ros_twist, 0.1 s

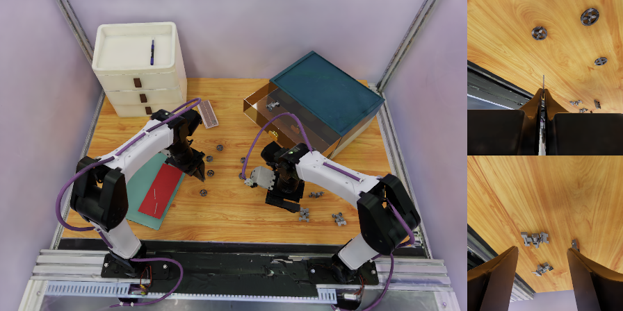R 198 -167 66, 0 2 -100, 97 -23 -1, 61. L 251 125 113, -5 -13 -99, 83 -56 3, 0. Camera -164 1 957, 51 2 -86, 3 -100 -1

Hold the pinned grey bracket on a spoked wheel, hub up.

right_twist: {linear: {x: 0.000, y: -0.012, z: -0.019}, angular: {x: -0.15, y: -0.02, z: 0.07}}
right_gripper: {position: 0.062}
left_twist: {linear: {x: -0.003, y: 0.006, z: 0.001}, angular: {x: 0.08, y: 0.01, z: 0.05}}
left_gripper: {position: 0.000}
